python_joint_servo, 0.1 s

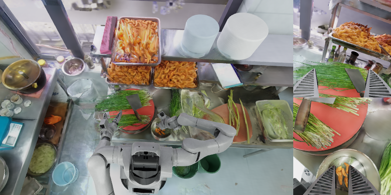R joints -15 -72 -88 -140 103 -43 -47, 354 -113 175, 30 23 -93, 60 -80 -1, 30. L joints 141 -16 -10 -167 -17 32 -12, 355 251 371, 93 -3 -38, 9 -95 30, 119. Camera -145 6 1602, 46 0 -89, 4 -100 2
right.servo_j([-0.258, -1.256, -1.535, -2.440, 1.806, -0.746, -0.824])
right.gripper.move(0.030)
left.servo_j([2.457, -0.285, -0.182, -2.917, -0.296, 0.556, -0.208])
left.gripper.move(0.119)

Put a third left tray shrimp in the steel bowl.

right.servo_j([-0.195, -1.224, -1.448, -2.455, 1.908, -0.819, -0.846])
right.gripper.move(0.031)
